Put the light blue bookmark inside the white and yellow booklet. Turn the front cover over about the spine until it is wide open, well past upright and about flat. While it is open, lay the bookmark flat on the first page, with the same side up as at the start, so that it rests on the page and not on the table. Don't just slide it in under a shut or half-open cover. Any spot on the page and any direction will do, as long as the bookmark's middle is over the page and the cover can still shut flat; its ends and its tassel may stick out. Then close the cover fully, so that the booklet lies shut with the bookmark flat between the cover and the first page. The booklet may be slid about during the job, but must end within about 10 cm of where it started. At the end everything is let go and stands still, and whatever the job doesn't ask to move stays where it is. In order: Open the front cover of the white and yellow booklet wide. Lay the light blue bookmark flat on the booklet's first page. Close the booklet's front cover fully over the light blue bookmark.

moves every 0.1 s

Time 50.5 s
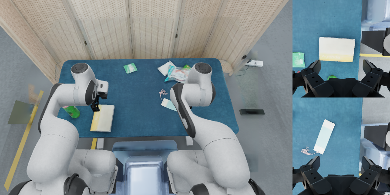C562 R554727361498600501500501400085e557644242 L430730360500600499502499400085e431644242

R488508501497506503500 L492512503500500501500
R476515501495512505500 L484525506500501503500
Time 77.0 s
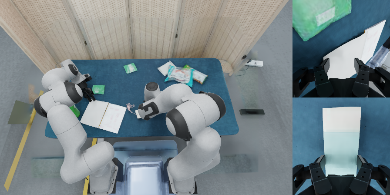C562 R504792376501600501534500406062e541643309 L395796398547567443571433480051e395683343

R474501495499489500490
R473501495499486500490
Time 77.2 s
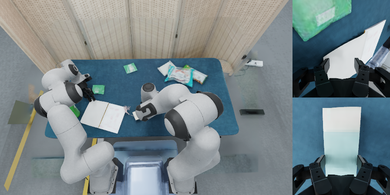C562 R500792375501600500543500410062e540644310 L395796398547567443571433480051e395683343

R475500496499489500490
R473501495499489500490
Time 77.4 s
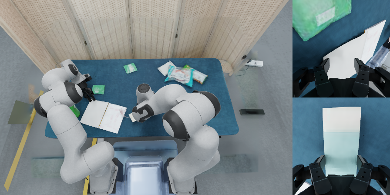C562 R494792373501600500550500414062e538644310 L395796398547567443571433480051e395683343

R473501495500486500490
R474501495500489500490
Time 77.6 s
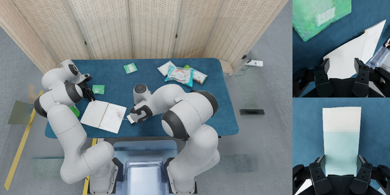C562 R488792372500600500559500419062e537645311 L395796398547567443571433480051e395683343

R472502493499489500490
R472502496499487500490
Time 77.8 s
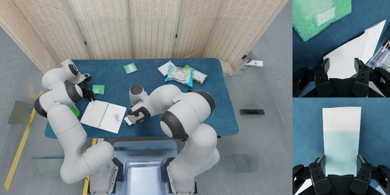C562 R483792371501600500566500424062e535645311 L395796398547567443571433480051e395683343

R474501497499489500490
R472501494500489500490
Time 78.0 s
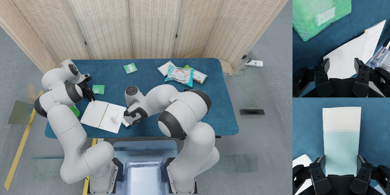C562 R477792369500600500572500430062e533647312 L395796398547567443571433480051e395683343

R472501494500486500490
R473502495500489500490
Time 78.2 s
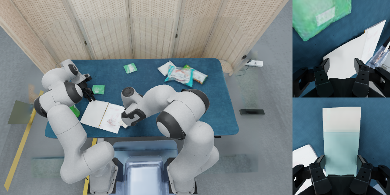C562 R471792367500600501578500438062e532647313 L395796398547567443571433480051e395683343

R472502495499489500490
R472501496499486500490
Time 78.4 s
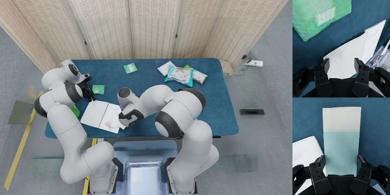C562 R466793367500600500584500445062e529649314 L395796398547567443571433480051e395683343

R473501495499489500490
R472502494499489499490
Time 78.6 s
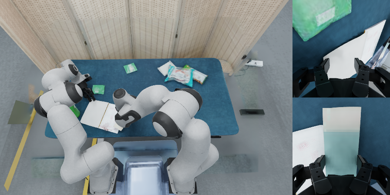C562 R460793365500600500588500452062e527650315 L395796398547567443571433480051e395683343

R471502495500487500490
R474501495500490500490
